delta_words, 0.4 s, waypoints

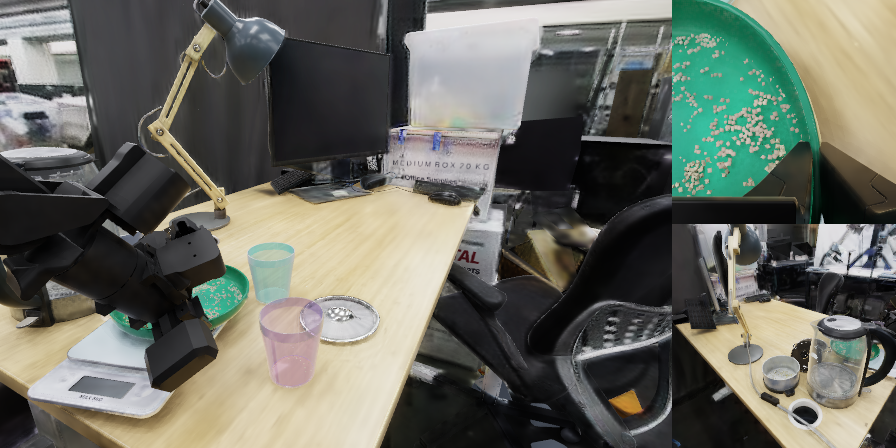R -159 268 378, 32 77 56, 54 34 -77, 1. Camera 316, 1 33 94, 100 -3 0

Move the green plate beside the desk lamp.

R left 22 up 65 near 7 cw 3 close 1
